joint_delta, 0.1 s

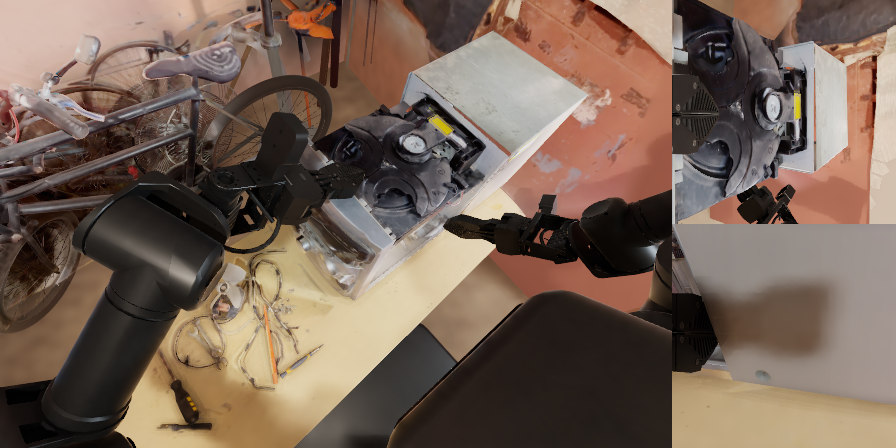R joints -56 -103 127 -122 -167 -10 35, 264 -394 48, 77 28 -57, -60 2 -80, 0. L joints -68 27 -59 -110 54 53 -31, 393 -163 335, -2 -84 -54, -100 4 -2, 0. Camera 172 54 816, 33 -26 -91, -62 -78 0

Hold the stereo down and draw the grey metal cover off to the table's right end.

R502498498500499496500500 L504507492504498508501500
